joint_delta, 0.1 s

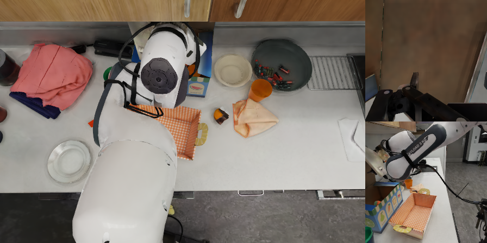R joints 6 43 4 -84 0 195 77, 901 155 324, 91 18 -37, 33 24 92, 88. Camera 416 -4 795, 29 9 -95, 30 -96 1

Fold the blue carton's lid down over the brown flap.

R508498492481505494501500
